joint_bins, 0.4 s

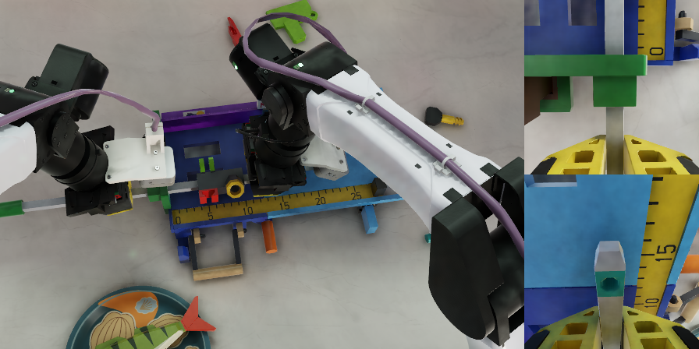R joints 34 123 103 -64 -12 116, 348 -34 69, -3 23 -97, -99 -14 0, 10. L joints -19 102 74 -52 17 62, 325 141 77, 5 -32 -95, -99 -13 0, 10. Camera 3 2 859, 40 -5 -91, -3 -100 4

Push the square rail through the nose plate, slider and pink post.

128 128 129 126 128 128 22 128 128 128 128 128 128 99
